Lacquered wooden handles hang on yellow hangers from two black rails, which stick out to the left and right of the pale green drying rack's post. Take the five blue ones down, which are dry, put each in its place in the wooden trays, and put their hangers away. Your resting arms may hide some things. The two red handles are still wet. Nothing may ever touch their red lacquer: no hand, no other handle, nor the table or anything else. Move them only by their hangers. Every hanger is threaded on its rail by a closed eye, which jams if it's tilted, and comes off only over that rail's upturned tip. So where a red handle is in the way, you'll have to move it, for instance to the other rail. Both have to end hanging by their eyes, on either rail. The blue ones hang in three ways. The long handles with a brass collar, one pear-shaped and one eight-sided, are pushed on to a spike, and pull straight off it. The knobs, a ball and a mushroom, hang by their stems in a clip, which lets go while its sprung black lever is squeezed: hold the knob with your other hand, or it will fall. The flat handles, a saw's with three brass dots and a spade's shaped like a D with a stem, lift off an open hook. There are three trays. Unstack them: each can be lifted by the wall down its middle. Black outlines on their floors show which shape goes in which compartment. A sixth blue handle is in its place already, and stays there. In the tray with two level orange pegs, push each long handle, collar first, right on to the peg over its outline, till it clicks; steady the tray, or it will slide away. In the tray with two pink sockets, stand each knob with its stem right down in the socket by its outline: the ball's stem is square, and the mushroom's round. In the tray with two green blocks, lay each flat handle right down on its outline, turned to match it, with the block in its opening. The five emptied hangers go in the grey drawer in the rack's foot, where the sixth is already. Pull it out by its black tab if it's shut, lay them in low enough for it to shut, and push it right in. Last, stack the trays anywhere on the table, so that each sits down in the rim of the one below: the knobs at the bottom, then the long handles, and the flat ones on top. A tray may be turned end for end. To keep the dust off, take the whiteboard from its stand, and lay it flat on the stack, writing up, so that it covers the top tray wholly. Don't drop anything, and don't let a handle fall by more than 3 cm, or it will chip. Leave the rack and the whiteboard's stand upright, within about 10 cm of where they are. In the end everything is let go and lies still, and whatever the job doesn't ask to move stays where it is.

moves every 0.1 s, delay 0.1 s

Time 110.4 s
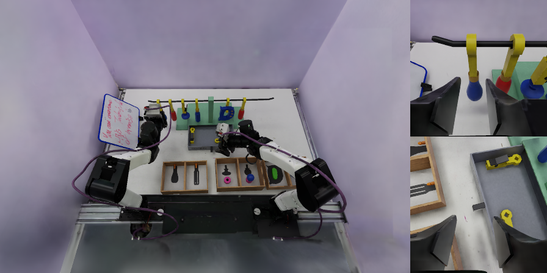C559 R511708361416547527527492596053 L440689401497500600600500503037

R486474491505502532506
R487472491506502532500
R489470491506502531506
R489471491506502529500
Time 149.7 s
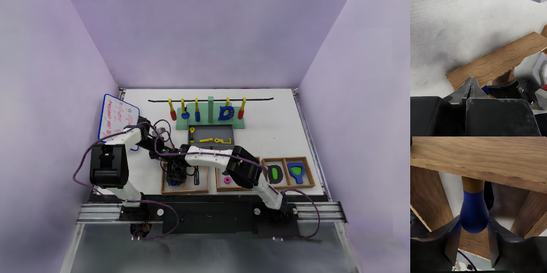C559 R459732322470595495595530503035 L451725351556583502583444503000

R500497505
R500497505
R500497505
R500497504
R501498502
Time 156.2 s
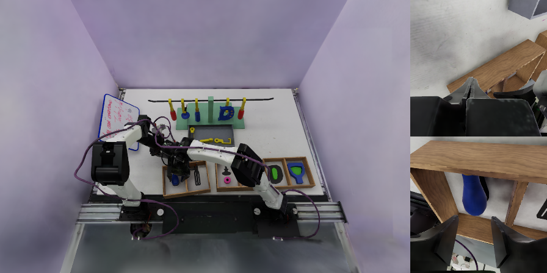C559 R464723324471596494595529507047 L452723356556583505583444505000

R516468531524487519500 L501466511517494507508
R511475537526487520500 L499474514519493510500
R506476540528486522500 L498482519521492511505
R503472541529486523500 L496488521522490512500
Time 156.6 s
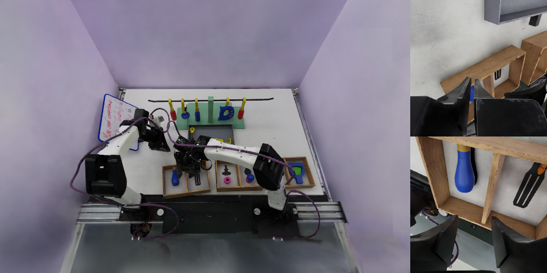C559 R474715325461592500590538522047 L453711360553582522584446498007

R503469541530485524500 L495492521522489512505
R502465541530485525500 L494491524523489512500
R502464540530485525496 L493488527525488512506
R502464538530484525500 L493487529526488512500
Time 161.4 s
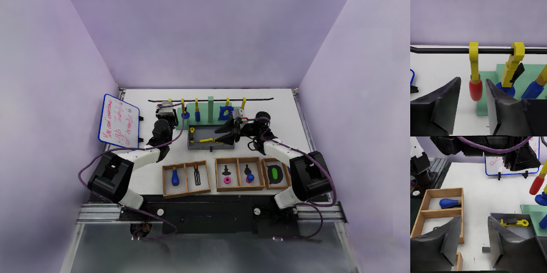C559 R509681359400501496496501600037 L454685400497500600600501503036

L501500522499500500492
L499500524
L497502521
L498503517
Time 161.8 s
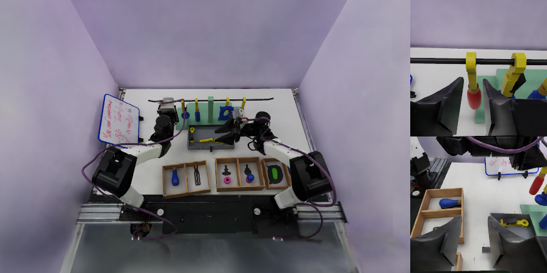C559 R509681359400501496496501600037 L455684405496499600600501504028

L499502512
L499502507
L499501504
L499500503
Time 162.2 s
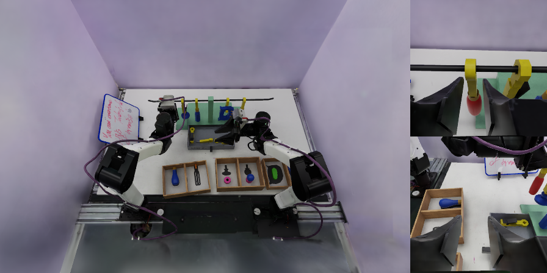C559 R509681359400501496496501600037 L455685409496500600600501504028

L498500503
L498500503
L499500502500501500473
L500501501500501500473
L501502500500501500482
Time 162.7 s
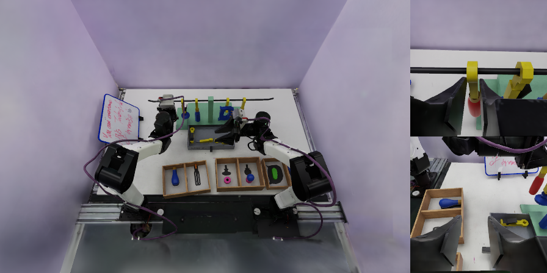C559 R509681359400501496496501600037 L454684410496500600600501504016

L501502500499500500489
L501502500499500500489
L500502500499500500489
L490502499499500501505
L479501497
L467501497
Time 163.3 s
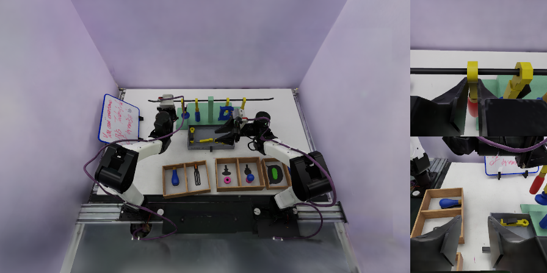C559 R509681359400501496496501600037 L454684410498500600600501502012

L456502495499499502500
L451502495499497504500
L454502495499497506500
L465502494500498509500
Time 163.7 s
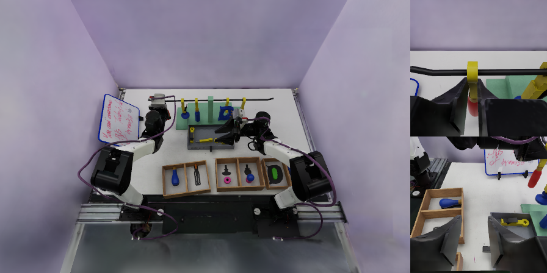C559 R509681359400501496496501600037 L446684410499500600600501501012

L471501494500499511500
L472500493500498512500
L474500494500497512500
L474498493500497511500
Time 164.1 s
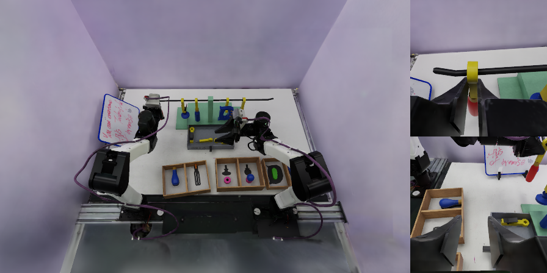C559 R509681359400501496496501600037 L438684410501501600600508499012

L474496493500496509500
L472495493500496508500
L472493494501496507500
L475491493501497507500
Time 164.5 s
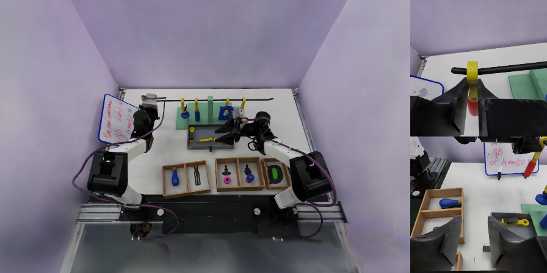C559 R509681359400501496496501600037 L432684410500501600599516500012

L477492494501497506500
L479492494501498506500
L482493494500498504490
L484493494500498504490
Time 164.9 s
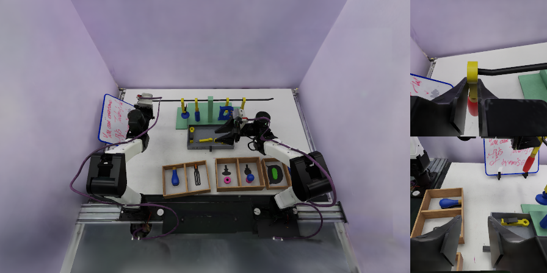C559 R509681359400501496496501600037 L426682410500501600598520500012

L485493494500498503490
L486491495501498502490
L489486495503499502490
L491482496504500502490
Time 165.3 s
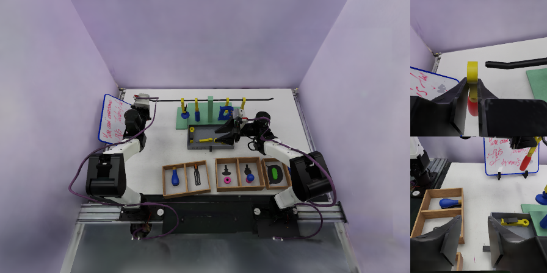C559 R509681359400501496496501600037 L422685409497505600598522502012

L495480496505500502490
L497479497505500502490
L499478497506500501490
L500477497506500501490
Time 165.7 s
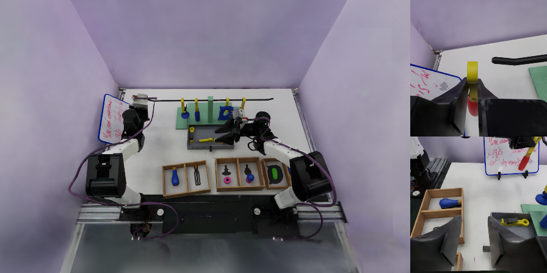C559 R509681359400501496496501600037 L420685409497507600597522501012

L499476497507500501490
L499476498507499501490
L499478498507499501490
L499484499505499501490
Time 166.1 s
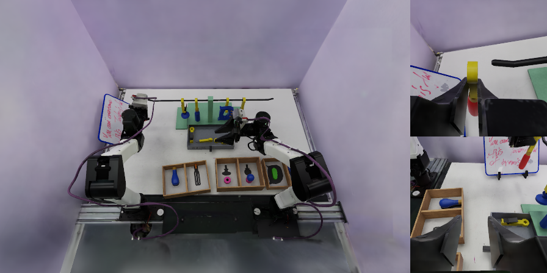C559 R509681359400501496496501600037 L420683408498504600597522501012

L499491501503499501490
L499495501
L499497501
hold
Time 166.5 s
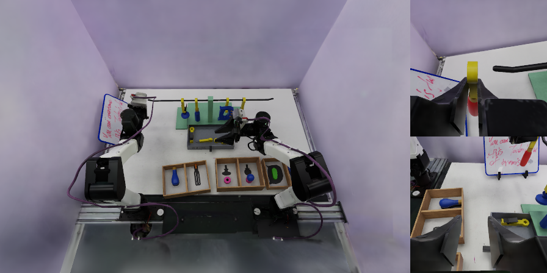C559 R509681359400501496496501600037 L420680408498502600597523502012

hold
hold
L500502500
L500502500
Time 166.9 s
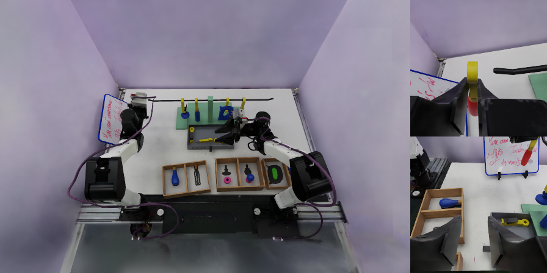C559 R509681359400501496496501600037 L420679408498500600597523502012

L500502500
L500503500
L500502500
L500502500
L500502500
R497499500 L499501486499501496490
R494499500501500500500 L498499471499501492490
R494499500 L508498460498507490490
R495499500 L519502454496513489490
R496499500 L523510467494515491490
R496499499 L533521475491520493490
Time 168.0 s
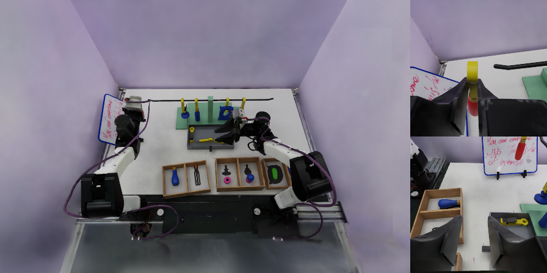C559 R508681360400501497497501600037 L421671398501494600598518500012

R497499499 L540529479488523495490
R498499500 L547531477487527496490
L552526473489529496490
L555521471490531496490
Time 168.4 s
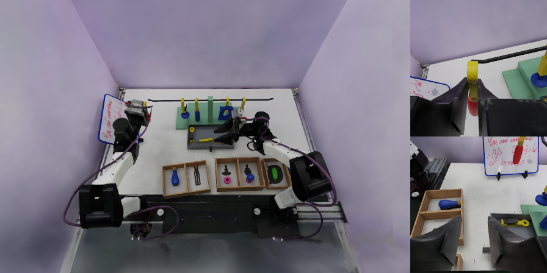C559 R508681359400501497497501600037 L428672394516496599598516485012

L558522470490532496490
L559523470489532497490
L558523470488532497490
L557523469488532497490
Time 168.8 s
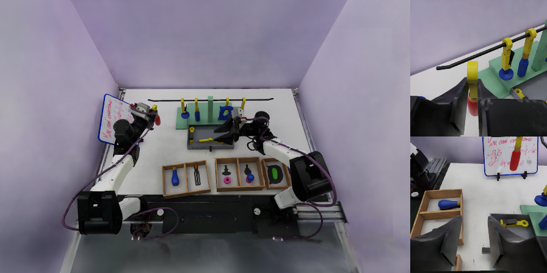C559 R507681360400501497497501600037 L441670388540497592591515461012

L555521468489532497490
L555516468490532497490
L554514468490531497490
L554513469490531498490
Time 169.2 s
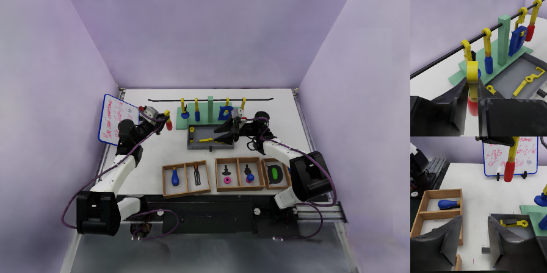C559 R507681360400501497497500600037 L458672381566499575575513435012

L552511470490531498490
L551508470490531498490
L550508470490530498490
L549507469491530498490
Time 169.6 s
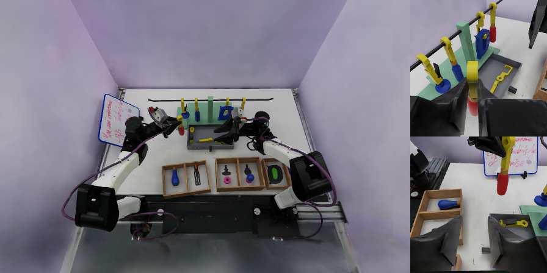C559 R507681360400501497497500600037 L472672374584501555554510417012

L547506469491530498490
L534505476493523499490
L530504478494520499490
L526503479494518499490
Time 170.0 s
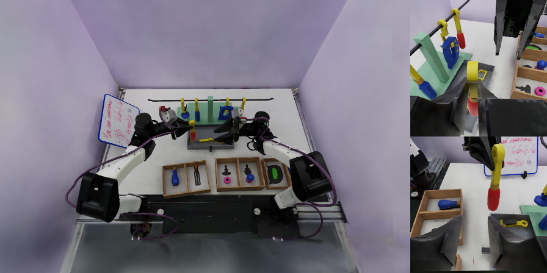C559 R507681360400501497497500600037 L484672368594501533533506406012

L527504480494518499490
L523505482494516500490
L518506485494514500490
L515505486494512500490
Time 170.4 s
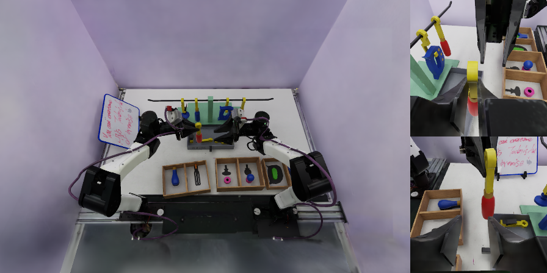C559 R507681360400501497497500600037 L491672365598500521521506402012

L514506487494511500490
L513507487493510501490
L512507488493510501490
L512506488493509501490
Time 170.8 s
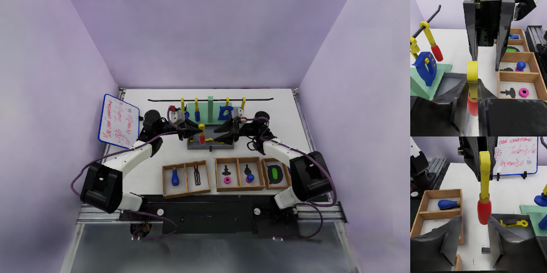C559 R507681360400501497497500600037 L495671363599500513513506401012

L511508489493509501490
L508509490493507501490
L506509492494506501490
L504508493494504502490
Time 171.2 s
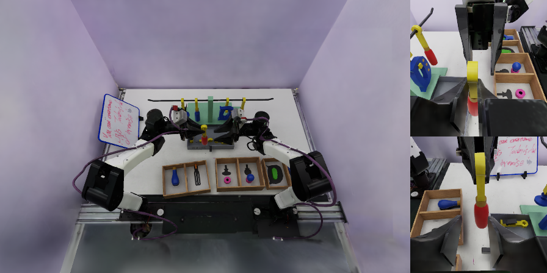C559 R507681360400501497497500600037 L497671361600499508508505400012

L503508494494504502490
L503508494493504502490
L503509494493504502490
L502510494493503502490
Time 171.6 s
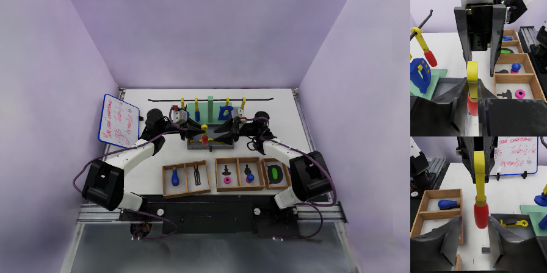C559 R507681360400501497497500600037 L497670361600499507507506400012

L502509495494502502490
L500506497495501501490
L500504499497501501490
L500503500
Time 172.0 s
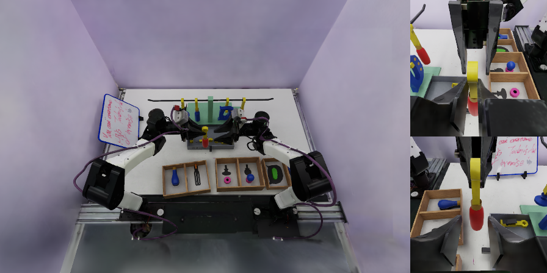C559 R507681360400501497497500600037 L498672360600501505505501400012

hold
hold
hold
L499498501
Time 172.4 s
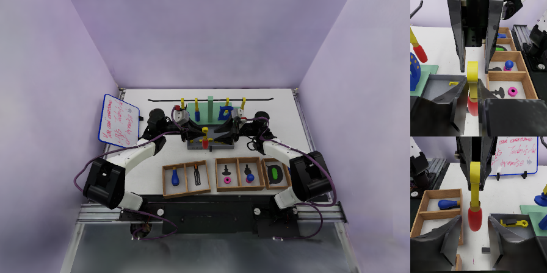C559 R507681360400501497497500600037 L498673360600501504504499400012

L499498501
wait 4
R491500499
R484500499
R483500500
R484498503
R487497506501503501500
R488496506502503501500
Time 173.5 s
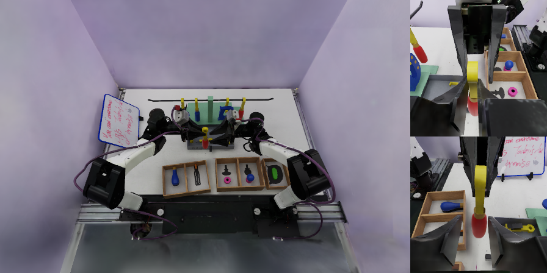C559 R502682358400502494494502600037 L498673360600501504504499400012

R488496505502503502500
R492494506502503502500
R493493506503503502500
R493492506503503502500
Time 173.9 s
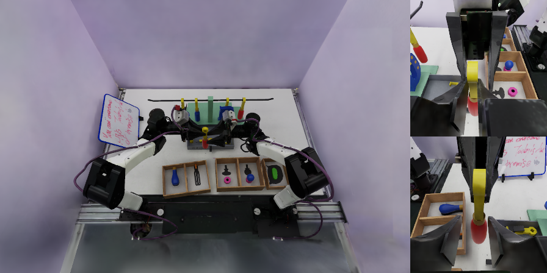C559 R499683358400502495495503600037 L498673360600501504504499400012

R491492505503502502500
R492492505503502502500
R494492505503502502500
R497492505503502502500
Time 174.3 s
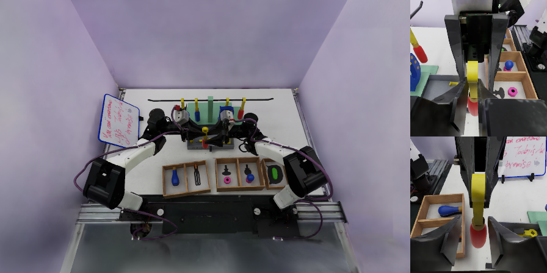C559 R497683358400502495495502600037 L498673360600501504504499400012

R498492505503502502500
R499492505503502502500
R499492504503502502500
R499493503502502502500
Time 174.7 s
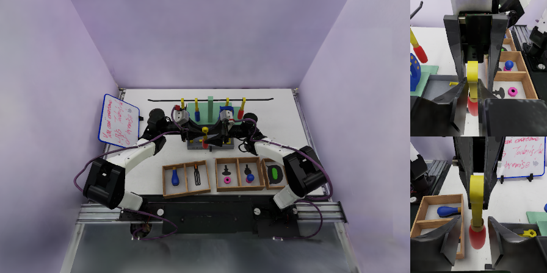C559 R497683358400501496496502600037 L498673360600501504504499400012

R499495502502501501463
R500496501501500501463
R500498500500500500476
R500498500500500500483
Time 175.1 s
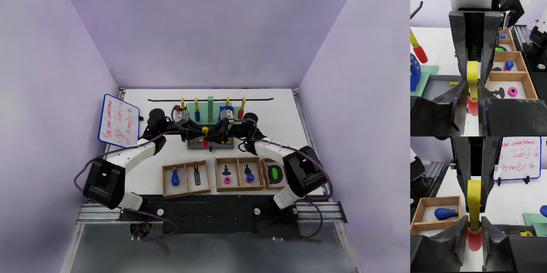C559 R496682359400500497497500600018 L498673360600501504504499400012

R500498500500500500483
R500498500500500500483
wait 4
R500499500500500500517
R500499500500500500517
R500499499500500500516
R501503498
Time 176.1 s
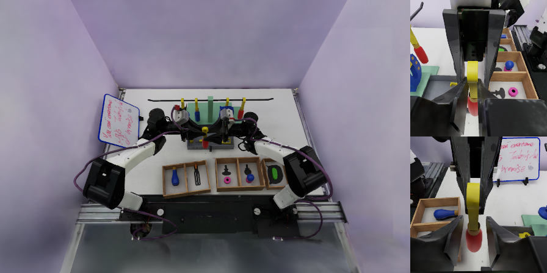C559 R496680360400500497497499600033 L498673360600501504504500400012

R501504498
R501504498
R501504498
R501503498
R501501498
R501501498
R501501498
R501502499
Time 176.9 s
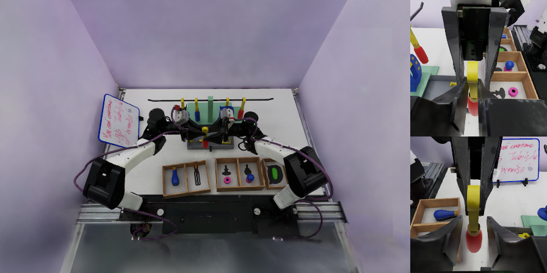C559 R496680359400500497497499600034 L498673360600501504504500400012

R501503499
R501503499
R501503499
R501503499499500499466
R501502499499500499466
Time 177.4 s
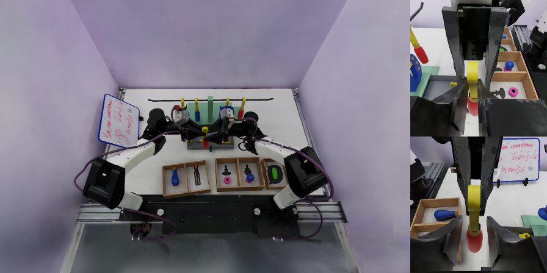C559 R496680359400500497497500600029 L498673360600501504504500400012

R500502500500500500477
R500501500500500500490
R500501500500500500489
R500501500500500500489
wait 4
L500501499500500500519
L500501499500500500519
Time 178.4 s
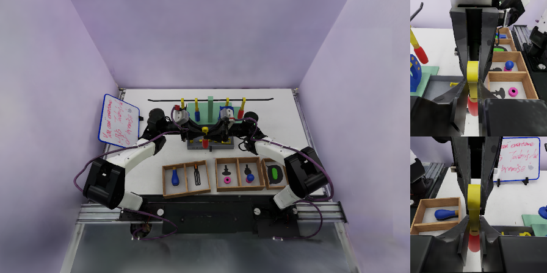C559 R496680359400500497497500600012 L498673360600501504504500400012

L500501499500500500518
R500498501
R499497501
R499497501
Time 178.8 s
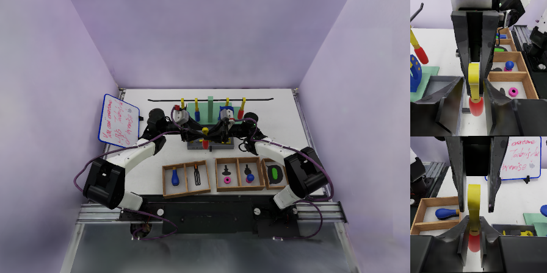C559 R497681359400501497497501600012 L498672360600501504504500400030

R499497501
R499497501 L485502499
R499497501 L470502499
R500497501 L472501499
R512498507502506500490 L469501505500494500500
R524498512503512499490 L471504507499490500500
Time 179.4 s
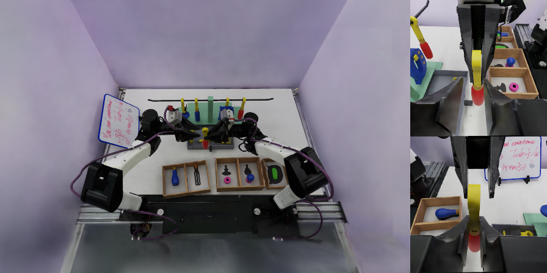C559 R497681359400501497497501600012 L491672360600501506506501400030

R537499517503518498490 L474508512498484500500
R546501520504522497490 L479507519499479500500
R539504517503519497490 L490505518499482500500
R538509517501519496490 L492505522499479500500
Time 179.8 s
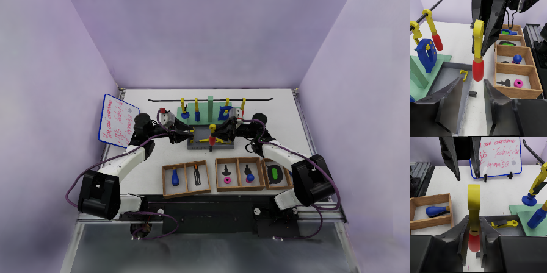C559 R506679363401501512512497599012 L485674361598500518518501402030

R539512518500520495490 L492506524499477500500
R535512517500518496490 L492507522499479500500
R538510518501519496490 L492506522499478500500
R540510518501520496490 L492506524499477500500
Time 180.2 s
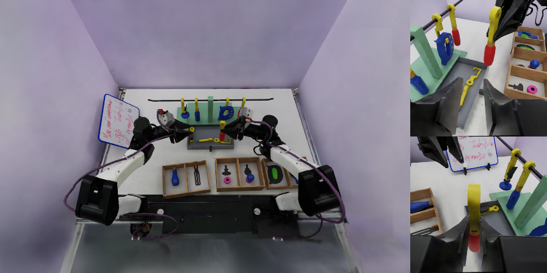C559 R517679368405503530530494595012 L482675366593500536536500407030

R536511515500518496490 L492506522499479500500
R539510516501519496490 L491506523500478500500
R540509517502520496490 L489506524500476500500
R537511515501518496490 L491505521500479500500
